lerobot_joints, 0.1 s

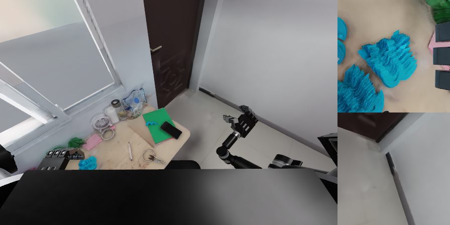R joints 106 -69 -126 -35 95 -93 -14, 534 -470 96, 64 19 -75, -21 98 6, 114, tips -112 -40 144, -162 -174 130, -136 -195 131, -109 -214 123. L joints -56 -29 2 109 100 -127 54, 174 502 123, -3 -11 -99, 78 62 -9, 71, tips -112 57 136, -128 136 135, -103 156 135, -79 175 128. Torso joints 13. Base. Camera 43 -1 819, 59 1 -81, 0 -100 -1
{"right_j1.pos": 105.6, "right_j2.pos": -69.0, "right_j3.pos": -125.5, "right_j4.pos": -34.7, "right_j5.pos": 94.7, "right_j6.pos": -92.8, "right_j7.pos": -14.3, "right_grip.pos": 100, "right_thumb_x.pos": -111.7, "right_thumb_y.pos": -40.3, "right_thumb_z.pos": 144.2, "right_index_x.pos": -161.8, "right_index_y.pos": -173.8, "right_index_z.pos": 130.2, "right_middle_x.pos": -135.8, "right_middle_y.pos": -195.1, "right_middle_z.pos": 130.9, "right_ring_x.pos": -109.1, "right_ring_y.pos": -213.9, "right_ring_z.pos": 123.0, "left_j1.pos": -55.7, "left_j2.pos": -29.1, "left_j3.pos": 1.9, "left_j4.pos": 109.5, "left_j5.pos": 100.2, "left_j6.pos": -127.0, "left_j7.pos": 53.8, "left_grip.pos": 62, "left_thumb_x.pos": -111.5, "left_thumb_y.pos": 57.4, "left_thumb_z.pos": 136.3, "left_index_x.pos": -127.8, "left_index_y.pos": 136.1, "left_index_z.pos": 135.5, "left_middle_x.pos": -102.8, "left_middle_y.pos": 155.7, "left_middle_z.pos": 135.5, "left_ring_x.pos": -78.8, "left_ring_y.pos": 175.2, "left_ring_z.pos": 128.3, "t1.pos": 12.6, "forward.pos": 0.0, "left.pos": 0.0, "turn_left.pos": 0.0}

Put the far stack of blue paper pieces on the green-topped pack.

{"right_j1.pos": 105.6, "right_j2.pos": -69.0, "right_j3.pos": -125.5, "right_j4.pos": -34.7, "right_j5.pos": 94.7, "right_j6.pos": -92.8, "right_j7.pos": -14.3, "right_grip.pos": 100, "right_thumb_x.pos": -111.9, "right_thumb_y.pos": -40.3, "right_thumb_z.pos": 144.2, "right_index_x.pos": -161.9, "right_index_y.pos": -173.8, "right_index_z.pos": 130.2, "right_middle_x.pos": -135.7, "right_middle_y.pos": -195.0, "right_middle_z.pos": 130.9, "right_ring_x.pos": -109.0, "right_ring_y.pos": -213.8, "right_ring_z.pos": 123.0, "left_j1.pos": -51.9, "left_j2.pos": -28.8, "left_j3.pos": -1.6, "left_j4.pos": 109.3, "left_j5.pos": 100.9, "left_j6.pos": -126.5, "left_j7.pos": 52.5, "left_grip.pos": 62, "left_thumb_x.pos": -111.9, "left_thumb_y.pos": 57.6, "left_thumb_z.pos": 136.2, "left_index_x.pos": -128.5, "left_index_y.pos": 136.9, "left_index_z.pos": 135.4, "left_middle_x.pos": -102.8, "left_middle_y.pos": 155.7, "left_middle_z.pos": 135.5, "left_ring_x.pos": -79.2, "left_ring_y.pos": 175.7, "left_ring_z.pos": 128.3, "t1.pos": 12.6, "forward.pos": 0.0, "left.pos": 0.0, "turn_left.pos": 0.1}
